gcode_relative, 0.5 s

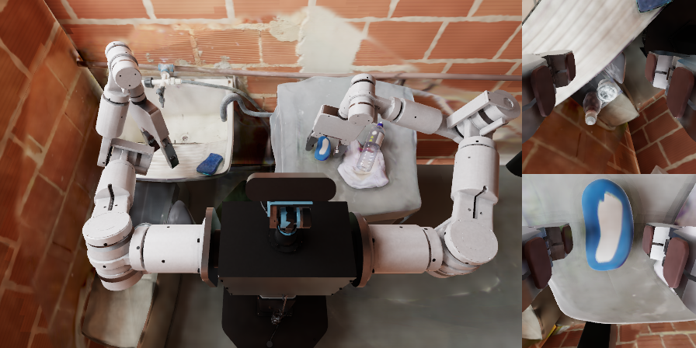R 495 -191 45, 13 8 -99, -26 -96 -11, 101. L 429 433 108, -12 -1 -99, -68 -73 9, 102. Camera -199 45 1152, 47 1 -88, 0 -100 -1

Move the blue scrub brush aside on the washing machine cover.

T1 G91 G1 X-1.4 Y-0.3 Z-1.4 A-0.4 B0.1 C-0.3 S60.0
